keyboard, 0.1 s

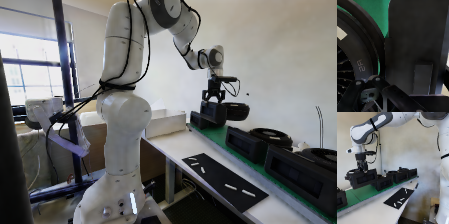R 276 128 826, 0 100 -4, -97 0 -23, 78. Camera 381, 0 20 98, 100 -1 0

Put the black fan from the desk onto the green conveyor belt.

> d6 f14 w2 x13
